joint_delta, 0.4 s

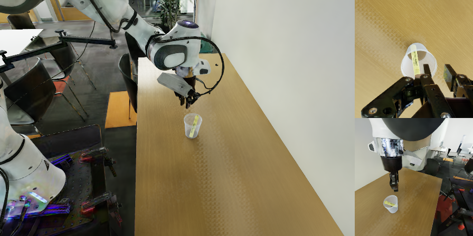R joints 14 20 -2 -118 5 141 -23, 588 133 240, 3 6 -100, -50 87 4, 26. Camera 324 -467 798, 25 67 -70, 94 -35 1

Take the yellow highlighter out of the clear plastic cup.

R508621502647467448475499
